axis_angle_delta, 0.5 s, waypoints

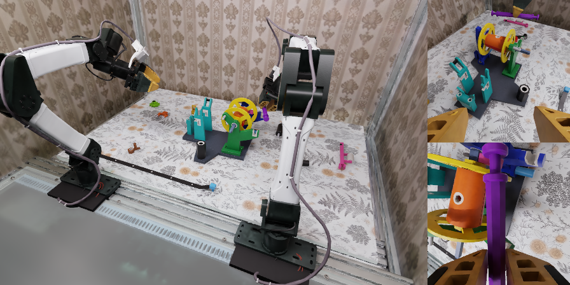R 380 -171 199, 13 46 -88, 29 -86 -41, 14. L 260 180 276, 42 -80 -43, -88 -48 3, 57. Camera -405 -304 598, 76 31 -58, 38 -92 0

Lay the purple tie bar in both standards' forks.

right position: 3.2 1.3 -2.7; rotation: 0.33 0.09 -0.94 16.5; gripper: 0.0
left position: 0.0 0.0 0.0; gripper: 5.6
